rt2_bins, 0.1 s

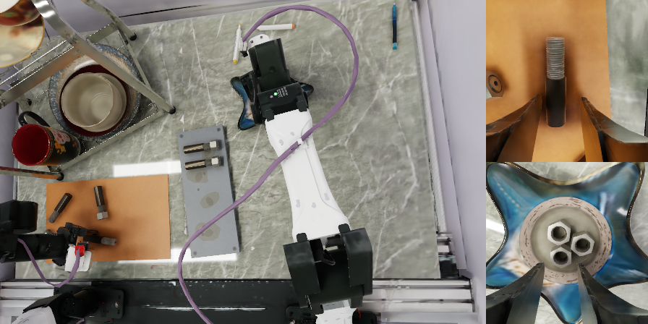R 523 -157 57, 47 21 -86, 44 -90 2, 40. L 154 305 21, -8 -50 -86, -100 7 5, 45. Camera 304 -194 707, 10 15 -98, 3 -99 -14

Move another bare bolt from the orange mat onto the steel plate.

0 128 128 128 128 128 128 142 128 128 128 128 128 128 125
